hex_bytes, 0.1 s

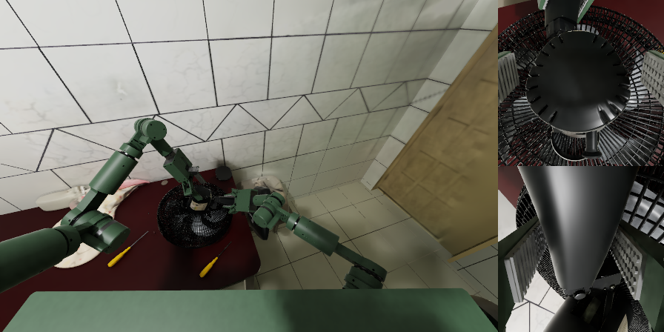R -116 709 507, -62 64 45, -9 51 -86, 47. L -210 593 479, 36 93 0, 6 -2 -100, 85. Base. Camera 846, 0 68 74, 100 0 0

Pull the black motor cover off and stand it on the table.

800800800800800800FA37EF7FC813800800800000800800800
